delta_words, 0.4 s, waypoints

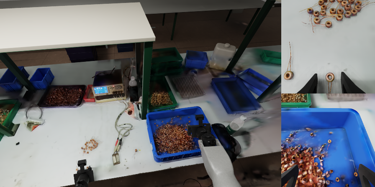R 360 820 438, 9 62 78, 99 -14 1, 89. L -336 957 217, -21 68 71, 97 8 21, 33. Base. Camera 975, 0 75 66, 100 0 0

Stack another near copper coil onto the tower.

R right 0 tipaway 0 L down 5 away 4 tipaway 0 open 1
